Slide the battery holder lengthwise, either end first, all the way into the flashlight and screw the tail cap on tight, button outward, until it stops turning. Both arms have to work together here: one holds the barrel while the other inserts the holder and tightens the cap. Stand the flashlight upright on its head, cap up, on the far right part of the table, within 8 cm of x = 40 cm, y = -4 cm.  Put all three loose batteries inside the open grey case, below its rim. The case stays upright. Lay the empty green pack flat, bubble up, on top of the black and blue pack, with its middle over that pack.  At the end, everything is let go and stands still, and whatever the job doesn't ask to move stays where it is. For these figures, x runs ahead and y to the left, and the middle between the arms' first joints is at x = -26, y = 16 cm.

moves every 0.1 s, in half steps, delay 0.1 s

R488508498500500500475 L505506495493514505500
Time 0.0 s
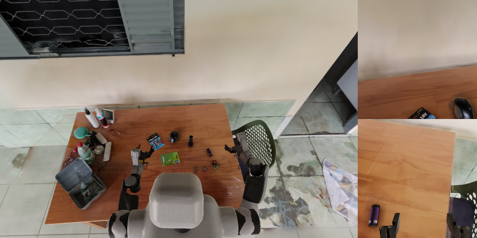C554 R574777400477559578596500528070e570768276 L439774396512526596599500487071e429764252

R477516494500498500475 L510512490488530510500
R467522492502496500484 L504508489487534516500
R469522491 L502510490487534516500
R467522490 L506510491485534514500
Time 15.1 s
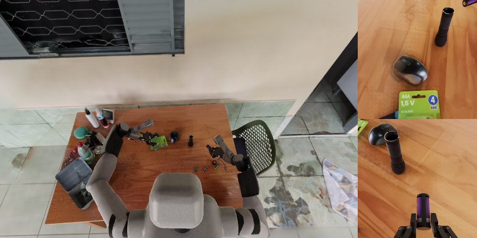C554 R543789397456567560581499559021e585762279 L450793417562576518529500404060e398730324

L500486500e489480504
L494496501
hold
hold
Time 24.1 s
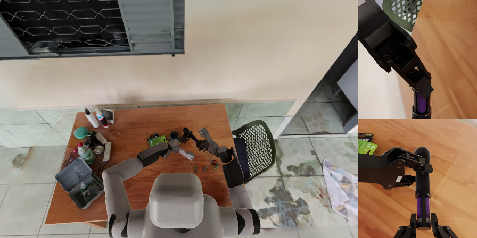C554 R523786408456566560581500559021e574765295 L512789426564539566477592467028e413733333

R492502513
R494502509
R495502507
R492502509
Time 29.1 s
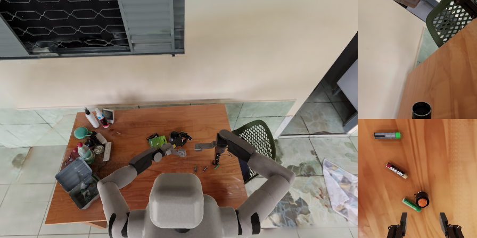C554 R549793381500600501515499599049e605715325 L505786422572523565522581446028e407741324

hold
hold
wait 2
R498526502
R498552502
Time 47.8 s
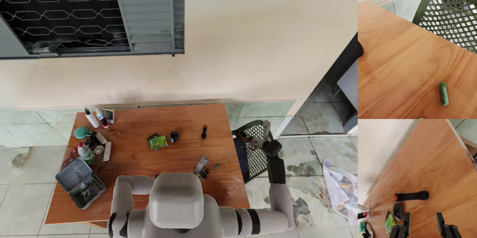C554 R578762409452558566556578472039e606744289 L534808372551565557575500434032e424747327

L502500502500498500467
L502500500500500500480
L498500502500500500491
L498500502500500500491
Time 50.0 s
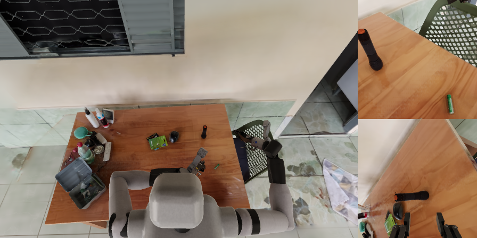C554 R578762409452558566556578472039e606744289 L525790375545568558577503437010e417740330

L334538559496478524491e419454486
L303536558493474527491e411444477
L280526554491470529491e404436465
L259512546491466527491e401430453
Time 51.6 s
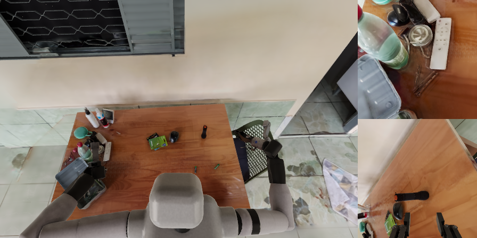C554 R578762409452558566556578472039e606744289 L368783355466590527591525532010e370697266

L453486421502472490491e522496419
L470490436502476490491e521500435
L481494454501482492491e516502454
L488496474501490494491e511502471
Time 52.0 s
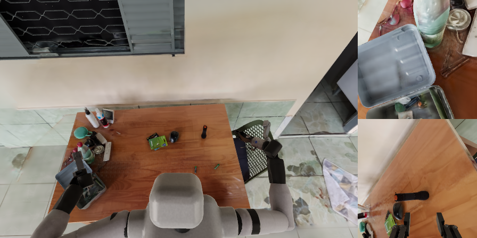C554 R578762409452558566556578472039e606744289 L359781340467592521585519549010e374696252

L496498489e504500487
hold
hold
hold
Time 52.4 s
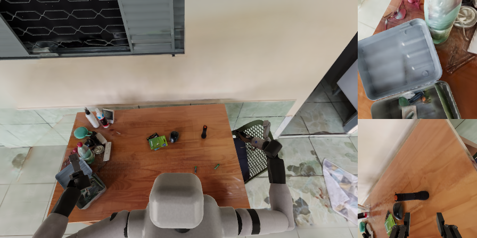C554 R578762409452558566556578472039e606744289 L359780338468593520584517551010e375696249

hold
L500526502
L502550500
L505566495
L503568494
L503566494
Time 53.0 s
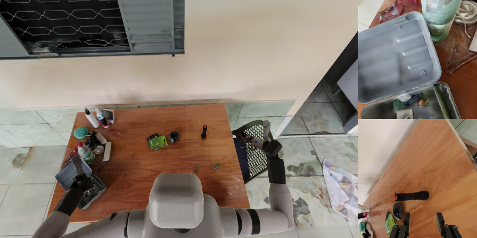C554 R578762409452558566556578472039e606744289 L359789338469592522584517552010e374696252

L503564494
L503550496
L501536496
L498518498500500502514
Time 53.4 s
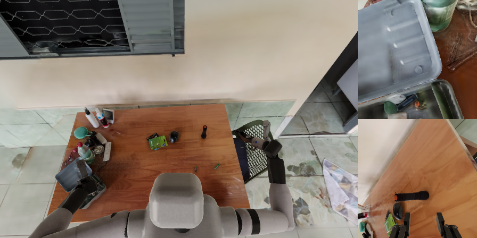C554 R578762409452558566556578472039e606744289 L360800338469593521584517552010e372696258

L498506498500500502510
L498502498500502500507
hold
hold
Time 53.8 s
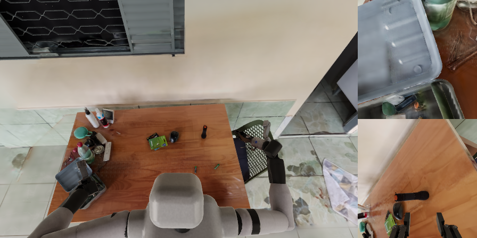C554 R578762409452558566556578472039e606744289 L360801338469593521584517551019e372696258

hold
L498464498
L498426498
L501400508504498501533
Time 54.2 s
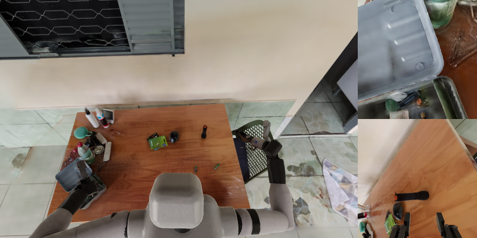C554 R578762409452558566556578472039e606744289 L359798336469593520584518551019e372696256

L500400510504500501533
L500438510504500501522
L499476508504500501506
L502496502
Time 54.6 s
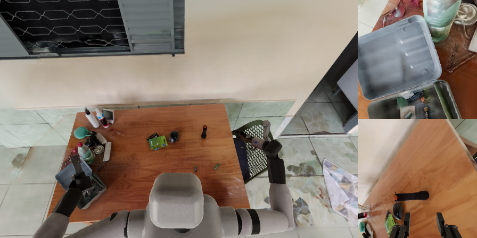C554 R578762409452558566556578472039e606744289 L359783337468592521584518552051e375696249

L502498502
L501498504
L501498504
L501498504
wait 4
L503500507e497500506
L510502526504506499500e493502515
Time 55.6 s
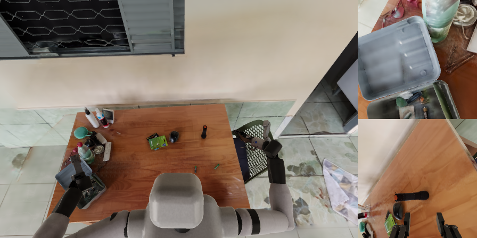C554 R578762409452558566556578472039e606744289 L360783338468592521584517551052e374696250

L522506552508514499500e489502531
L533510579511522498500e484504546
L552514600513528496500e481506564
L569512617517534495500e481508576
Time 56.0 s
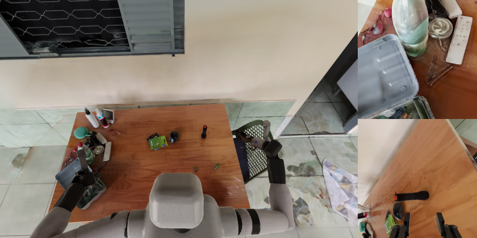C554 R578762409452558566556578472039e606744289 L365783351473591532590513542052e372697257

L596512630519544493500e483508586
L619510636519550493500e487508597
L644510632519556493500e496510609
L670508624520564491500e503510614
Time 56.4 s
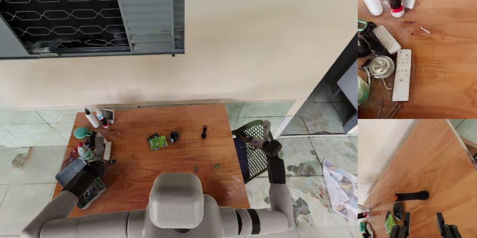C554 R578762409452558566556578472039e606744289 L387784379491585551599504511052e370698275

L693508606518568489500e512508618
L706504586516572491500e524506622
L720504556514578492500e534508619
L723510524511580494500e543508615
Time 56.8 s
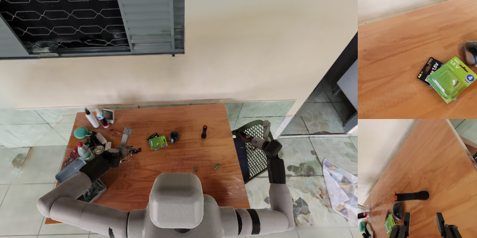C554 R578762409452558566556578472039e606744289 L427785399526577558592499461052e373700298

L718514493507580495500e552506610
L705518464504580499500e560506601
L682520442502578500500e563504592
L659524426502574502500e565504580
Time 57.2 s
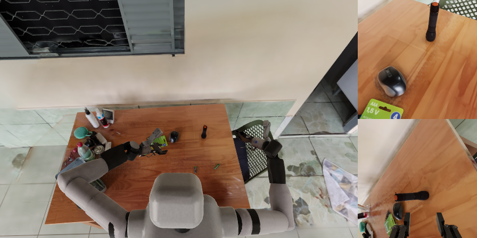C554 R578762409452558566556578472039e606744289 L471786396558573537554500416052e383701319

L630528419501568504500e565502570
L604528416499562506500e563502559
L576526424499552508500e557502548
L555522438499542508500e547502536
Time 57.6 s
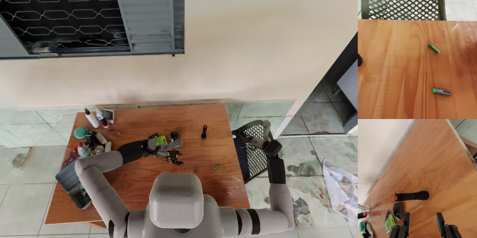C554 R578762409452558566556578472039e606744289 L497791379567574507509501400052e395701332

L534518455499530506500e536502526
L519512475499516504500e520500514
L504508490500506502500e509500506
L498504500
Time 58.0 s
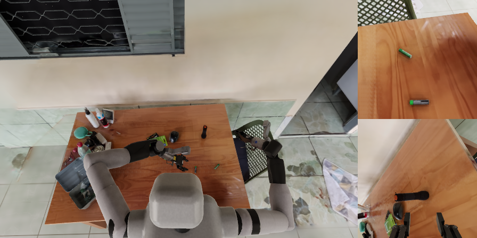C554 R578762409452558566556578472039e606744289 L504793371565576494490500400052e402702337

L495504503
L496504501
L496504501
hold
hold
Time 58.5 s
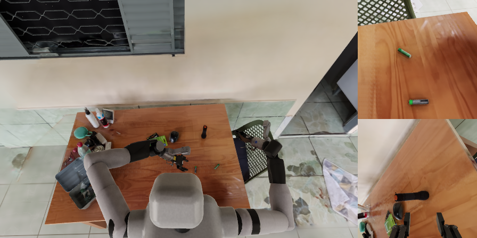C554 R578762409452558566556578472039e606744289 L504794371564576494490500401052e402702337

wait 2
L518518499499500492518
L539536497499500484518
L548548492495502481512
L550548492495502481500
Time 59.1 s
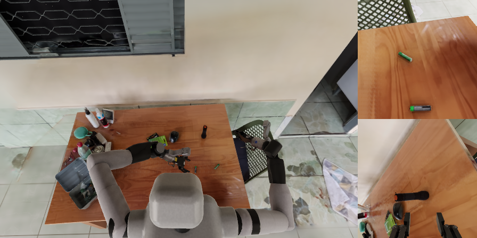C554 R578762409452558566556578472039e606744289 L508798371570571493489501401068e404707338

L546544494498500486500
L544540493498500489500
L535528496
L525520496
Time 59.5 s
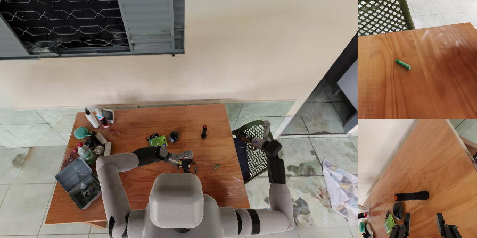C554 R578762409452558566556578472039e606744289 L517806370576565491489500401070e410716340

L514506498
L508500499
L504498503500498500460
L504498501500498500460
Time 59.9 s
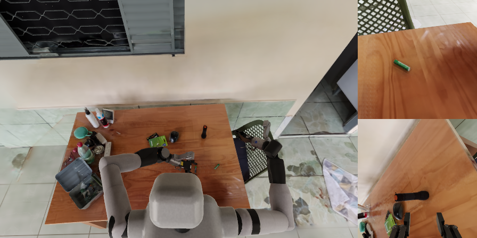C554 R578762409452558566556578472039e606744289 L519808370576564491489500401064e413718340

L502498498500500500460
L503500496500500500460
L502500498500500500460
L502500498500500500460
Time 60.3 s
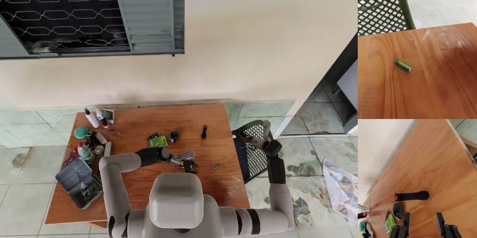C554 R578762409452558566556578472039e606744289 L519808370576564492489500401044e412717340

L500456500
L500414500
L503386507
L503386505
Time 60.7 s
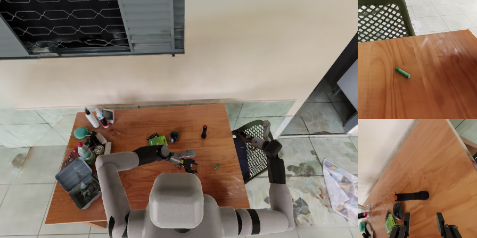C554 R578762409452558566556578472039e606744289 L519798369576565491489499401044e409712340

L501430504
L501474504
hold
hold
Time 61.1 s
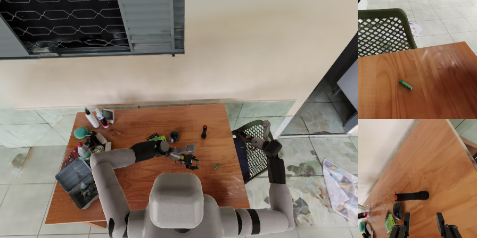C554 R578762409452558566556578472039e606744289 L519787370576564492489500401044e406706339

hold
L493498507500496500490e494500497
L477496529498484500490e482498489
L453492559498468500490e467496480
L425490585498454500490e451494467
L393488602498442500490e437494455
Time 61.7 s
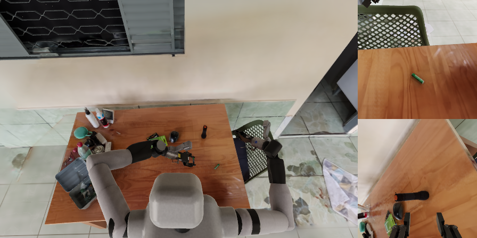C554 R578762409452558566556578472039e606744289 L513786378577564503505499400044e401706336

L355488611498432502490e427492439
L319490609495422503490e421490426
L283494595493416507490e422488412
L255498568490414510490e424486400
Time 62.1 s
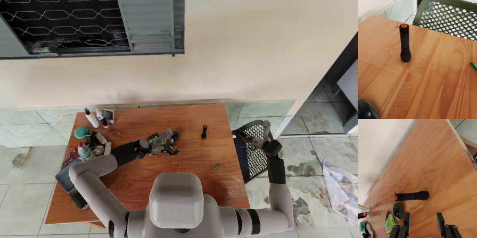C554 R578762409452558566556578472039e606744289 L481785399564567538554496416044e387704323

L233498534488412512490e430484387
L223500493486412512490e438484376
L224500453484414513490e450484368
L237502413479418515490e464486366
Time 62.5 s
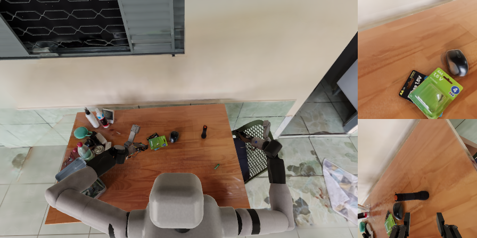C554 R578762409452558566556578472039e606744289 L426786403525576559594497465044e374701301

L261498380477424514490e476486366
L291496355476430512490e490486368
L324496340476436510490e501486376
L357492340476446508490e511488386
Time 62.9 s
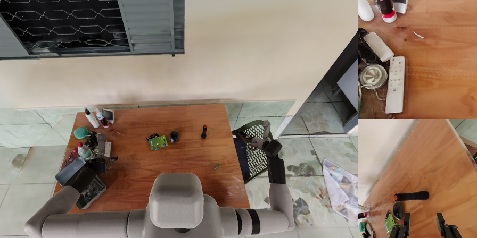C554 R578762409452558566556578472039e606744289 L380787377487587548598505518044e369698275

L390490347479454506490e517492397
L415488366481462507490e521494414
L444488389485470504490e520494432
L463488419489478502490e517496450
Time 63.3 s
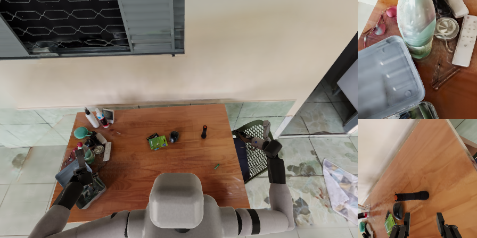C554 R578762409452558566556578472039e606744289 L359785347471592527588515545044e372696256

L478492452494488501490e511498469
L492496485e504498489
hold
hold
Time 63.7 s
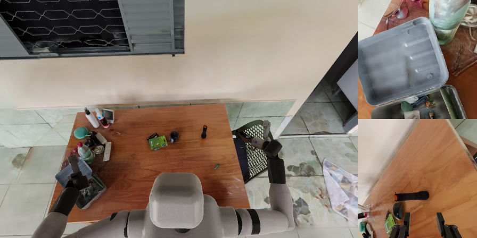C554 R578762409452558566556578472039e606744289 L355784338469593520584517551044e374696250

hold
hold
L500526502
L500556502
L499576494
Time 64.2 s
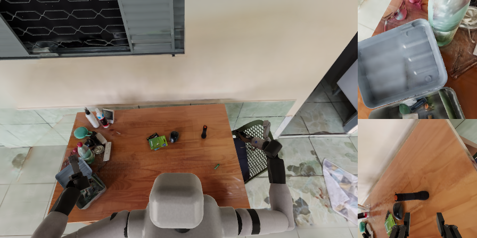C554 R578762409452558566556578472039e606744289 L355787339468592522584517551044e374696252

L499576492
L499560492
L499544492
L497522495500500502514
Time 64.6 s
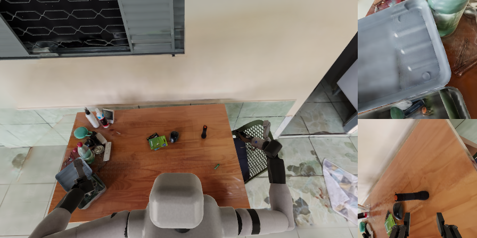C554 R578762409452558566556578472039e606744289 L356800339469593521584517551044e372696257

L497508495500500502510
L498502498498500500508
hold
hold
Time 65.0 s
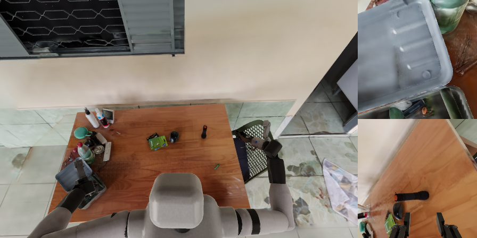C554 R578762409452558566556578472039e606744289 L356802338469593521584517551053e372696258

hold
L498462500
L498424500
L499402506
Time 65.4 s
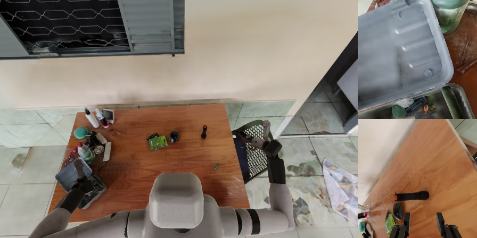C554 R578762409452558566556578472039e606744289 L355797337468593519584518551053e372696256

L499402506
L499440506
L499478506
hold
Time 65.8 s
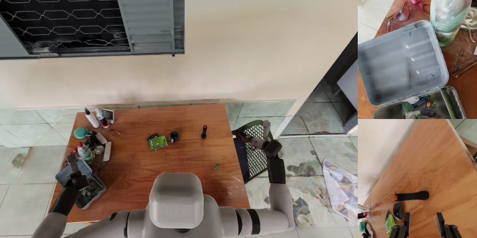C554 R578762409452558566556578472039e606744289 L355783338468593521584517551053e374696250

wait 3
L503500505e500500502
L508502515500504502500e496500513
L517506533499512504500e489500531
L526508549499516506500e484500546
